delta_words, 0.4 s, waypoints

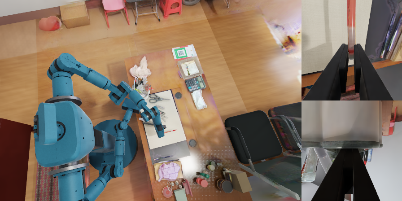R -113 1266 457, 25 37 89, -96 0 27, 0. L 66 1255 149, 11 93 -36, 29 -38 -88, 6. Camera 1362, 0 95 31, 100 0 0

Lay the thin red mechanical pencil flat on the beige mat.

R tipaway 0 L right 12 down 71 near 34 tipaway 4 cw 8 tipright 5 close 6
